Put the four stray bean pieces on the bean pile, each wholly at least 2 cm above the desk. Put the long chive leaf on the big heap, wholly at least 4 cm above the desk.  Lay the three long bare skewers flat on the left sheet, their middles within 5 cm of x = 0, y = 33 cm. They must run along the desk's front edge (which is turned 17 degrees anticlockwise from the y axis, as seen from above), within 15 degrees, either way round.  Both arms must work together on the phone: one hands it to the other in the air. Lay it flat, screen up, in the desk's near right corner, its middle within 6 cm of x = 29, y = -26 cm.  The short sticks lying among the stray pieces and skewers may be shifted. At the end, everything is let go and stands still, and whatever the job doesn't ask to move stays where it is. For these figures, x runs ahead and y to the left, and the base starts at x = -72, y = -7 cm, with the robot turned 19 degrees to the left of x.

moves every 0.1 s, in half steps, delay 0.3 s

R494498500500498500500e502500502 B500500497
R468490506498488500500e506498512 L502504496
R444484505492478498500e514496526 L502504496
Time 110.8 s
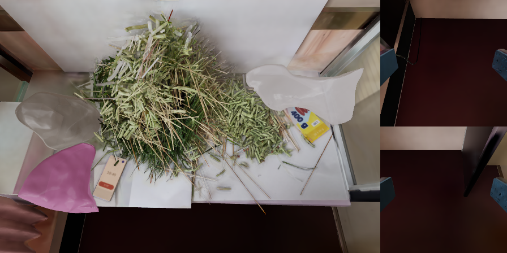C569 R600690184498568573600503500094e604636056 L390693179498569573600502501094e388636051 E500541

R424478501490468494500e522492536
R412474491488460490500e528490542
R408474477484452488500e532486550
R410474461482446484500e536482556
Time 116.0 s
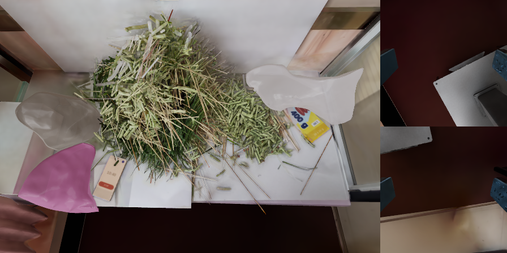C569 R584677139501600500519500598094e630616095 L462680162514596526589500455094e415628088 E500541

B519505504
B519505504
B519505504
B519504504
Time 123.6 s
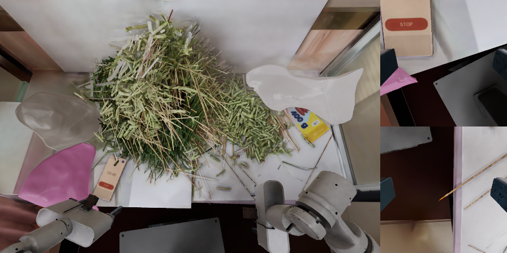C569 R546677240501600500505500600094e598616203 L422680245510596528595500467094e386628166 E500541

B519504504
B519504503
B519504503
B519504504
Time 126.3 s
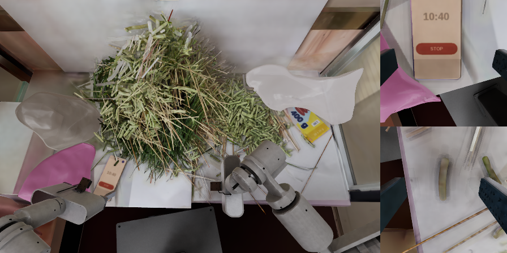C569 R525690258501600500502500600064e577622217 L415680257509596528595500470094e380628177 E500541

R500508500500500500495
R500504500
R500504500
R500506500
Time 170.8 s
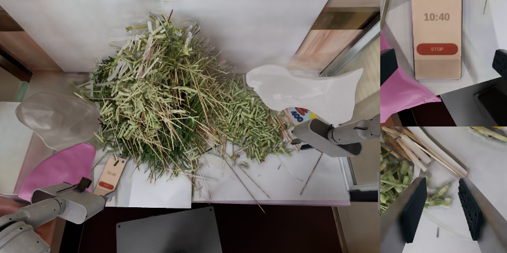C569 R599687293494599511585511448030e603613218 L415680257509596528595500470094e380628177 E500541

R516502476e510498492
R503500496
hold
hold
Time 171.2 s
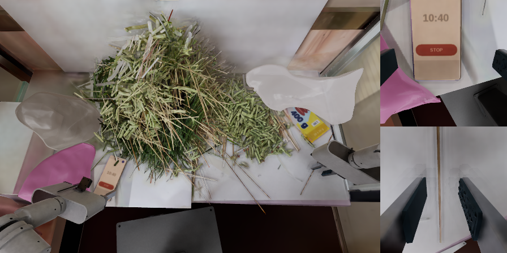C569 R613690274500600499580499441030e612612207 L415680257509596528595500469094e380628177 E500541

hold
L495512503e481502503
L485536505500498500500e448502509
L481542505500496500500e439500510
L487524502e467500504
L496504501
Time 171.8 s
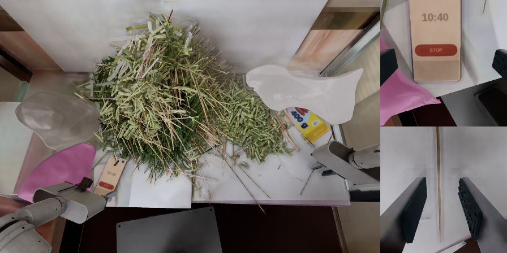C569 R613690274500600499580499441030e612612207 L415682257509596528595500469094e378628178 E500541

hold
hold
hold
L500508500e498500498
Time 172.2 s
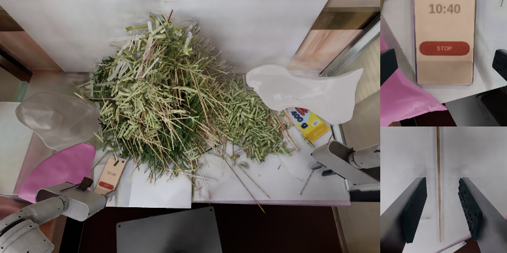C569 R613690274500600499580499441030e612612207 L412687258509596528596500471094e371629179 E500541

L502524500e494502499
L502526502e494500499
L500512502e498500500
hold
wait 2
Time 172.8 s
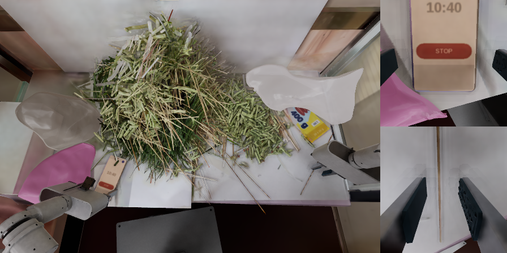C569 R613690274500600499580499441030e612612207 L413690258509596528596500470094e371629179 E500541

hold
L500512498
L499524496
L499526496500498500500
L498518498
L500510500e480496509
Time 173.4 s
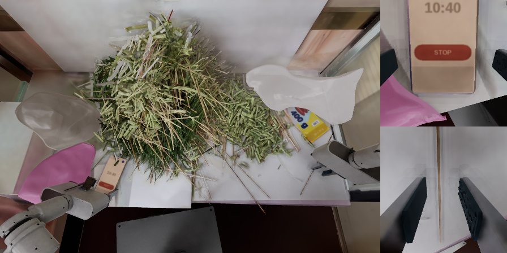C569 R613690274500600499580499441030e612612207 L413691258509595528595500470094e371629179 E500541

L500504500500500500472e480496511
L498500502500500500472
L500500500500500500482
L500500500500500500491
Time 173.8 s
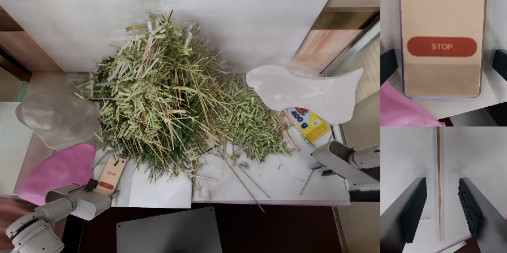C569 R613690274500600499580499441030e612612207 L413695257509596528596500472089e369629178 E500541

L500500500500500500491
L500500500500500500492
L499492494
L500484490
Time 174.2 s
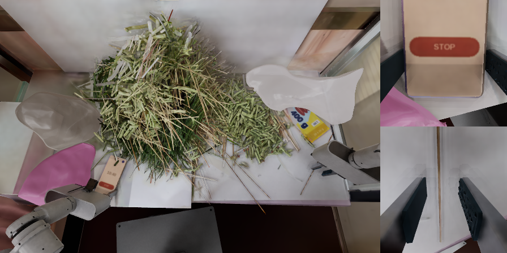C569 R613690274500600499580499441030e612612207 L413695257509596528596500471076e368629179 E500541

L501482484
L501482480
L501484484
L502482488
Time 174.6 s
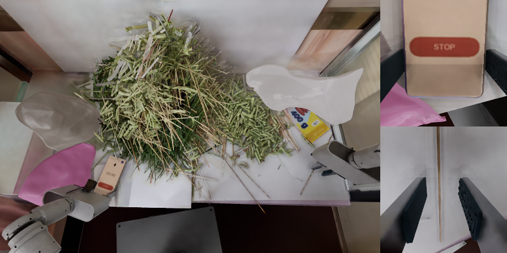C569 R613690274500600499580499441030e612612207 L413693256509596528596500471076e368629178 E500541

L502478488
L500476486
L499486492
L500496498
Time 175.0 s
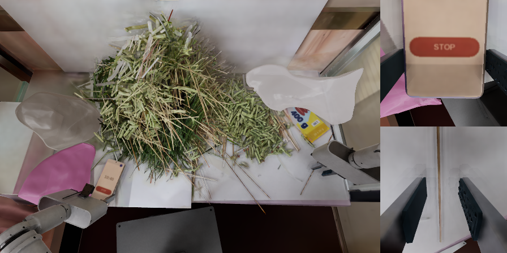C569 R613690274500600499580499441030e612612207 L413690252509596528596500471076e368630176 E500541

hold
hold
hold
L500498502500504502490e497498506
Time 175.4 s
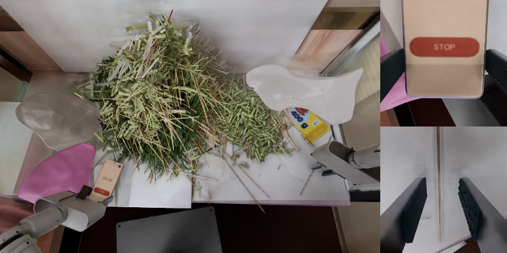C569 R613690274500600499580499441030e612612207 L413687252509596528596500471076e367630176 E500541

L497496506498518502490e484490520
L494492511495534503490e471482536
L487488516493544505490e461470550
L484480520493550505490e455462559
L482472521493552503490e451456558
L480468519494550501490e452454555
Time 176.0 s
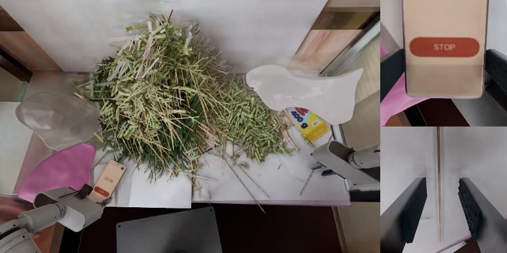C569 R613690274500600499581499441030e612612207 L412687252511597523589501455076e364627181 E500541

L481466515496544499490e456456545
L484470511498534498490e466464535
L488480508498520498490e478476521
L495492503498506500490e492490509
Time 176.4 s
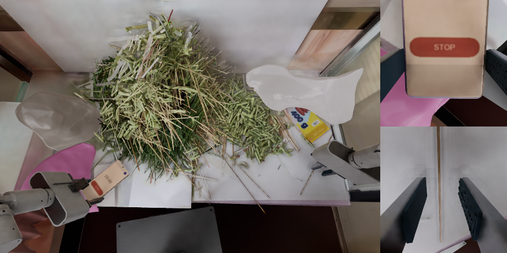C569 R613690274500600499581499441030e612612207 L409681255517598513566499425076e355619192 E500541

hold
hold
hold
hold
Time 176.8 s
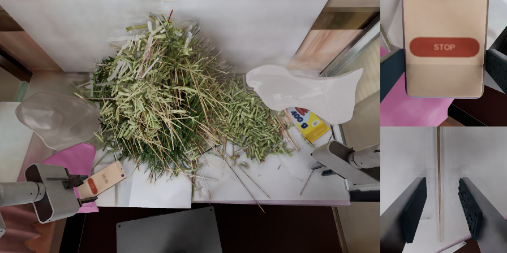C569 R613690274500600499581499441030e612612207 L407678257519598510557497418076e351615196 E500541

L500500500500504500490e498498502
L500500502500512500490e495492507
L498498502500522500490e492486513
L500496502500530500490e491480519
L498496502498536500490e488472524
L497494504498542500490e487468528
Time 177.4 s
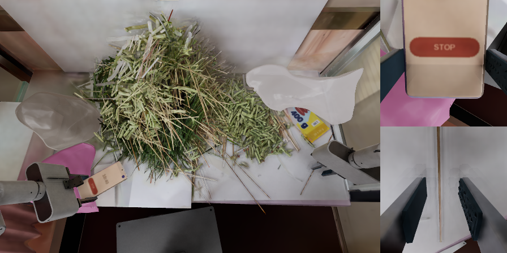C569 R613690274500600499581499441030e612612207 L407678257520598509551497414076e350613197 E500541

L495490507500544498490e485464528
L495486507501544496490e483462526
L490484508501542494490e481462525
L492484511501540492490e484462524
